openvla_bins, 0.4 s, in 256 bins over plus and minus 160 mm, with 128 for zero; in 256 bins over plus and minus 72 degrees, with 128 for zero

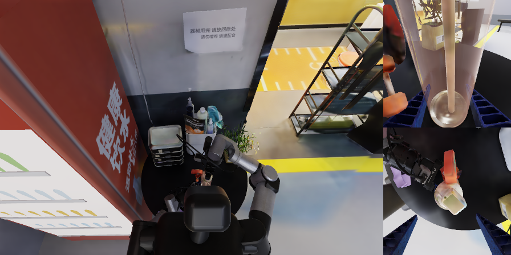R 106 263 1210, -14 59 80, 38 -71 59, 100. L 100 391 1404, 80 -38 47, 59 66 -46, 62. Camera 1432, 0 -56 -83

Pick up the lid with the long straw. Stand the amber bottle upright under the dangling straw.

119 125 127 134 113 87 248 128 128 128 128 128 128 51
